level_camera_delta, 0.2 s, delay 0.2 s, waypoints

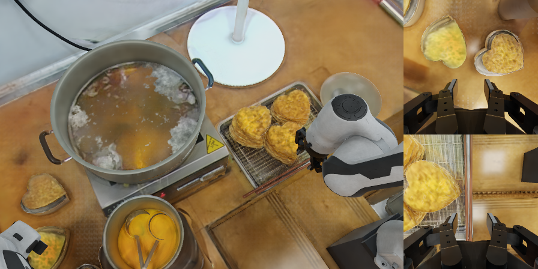R 307 978 345, 0 100 0, 49 1 -87, 45. L -439 960 34, -7 99 -8, 84 2 -54, 40. Camera 1182, 0 92 40, 100 0 0

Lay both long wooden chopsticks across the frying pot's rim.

R502499499500500500501 L544443518505478497501
